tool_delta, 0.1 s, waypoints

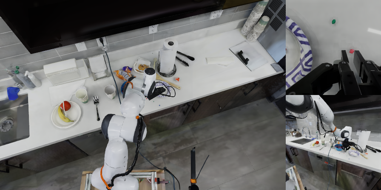R 46 1313 684, 0 100 0, -85 0 -53, 16. Camera 1360, 0 88 47, 100 0 0

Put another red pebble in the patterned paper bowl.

R500506506500500504500
